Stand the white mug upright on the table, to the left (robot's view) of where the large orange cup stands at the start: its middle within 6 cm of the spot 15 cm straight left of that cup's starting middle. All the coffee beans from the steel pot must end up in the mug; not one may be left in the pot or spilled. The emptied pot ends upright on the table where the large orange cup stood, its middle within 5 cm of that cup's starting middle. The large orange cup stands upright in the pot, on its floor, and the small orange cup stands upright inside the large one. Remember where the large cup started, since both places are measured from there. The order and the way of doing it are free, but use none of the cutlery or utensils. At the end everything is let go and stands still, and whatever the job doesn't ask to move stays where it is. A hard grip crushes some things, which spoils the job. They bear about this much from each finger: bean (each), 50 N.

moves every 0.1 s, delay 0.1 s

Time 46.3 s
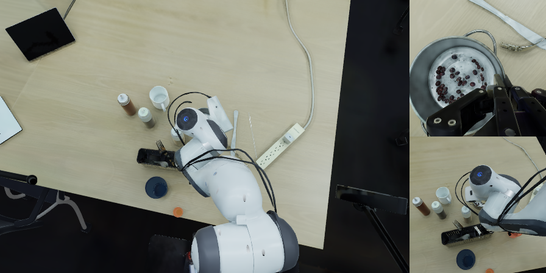C575 R505798335522597513541503409005e521668235

R473483525489513513495
R475489523489510512496
R472489526489511514496
R467488527489512517496
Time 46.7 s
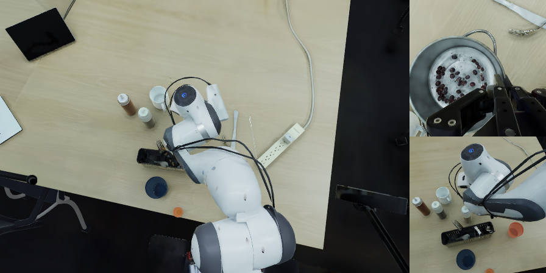C575 R499793340515599504530500405005e521671238

R471489522491509515496
R468487523491509517496
R464485523490511519495
R470487518491508516496
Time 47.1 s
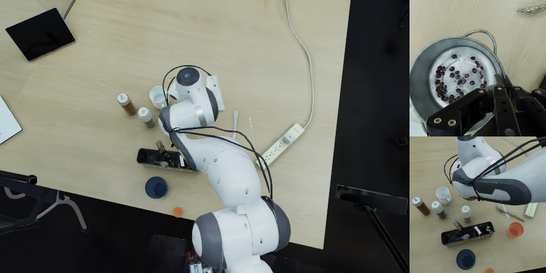C575 R491790347504600497518496402005e521678243

R467485520492509518495
R462484520491511520496
R456481520491514523496
R452479521492515525496
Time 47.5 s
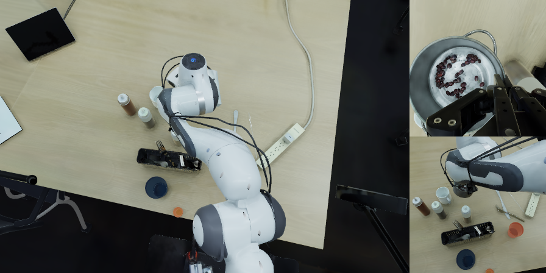C575 R483786352489599491508492401005e521685247

R451479520493515526496
R450479519493515526496
R449480516494515527496
R449480514495515527496
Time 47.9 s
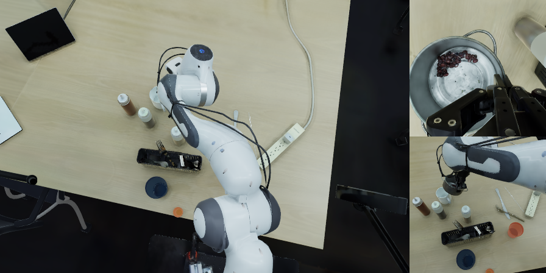C575 R469782357467594489495487401005e521692251

R448481513496515527496
R447482513498515526496
R459484510499511520496
R461489507499510517496
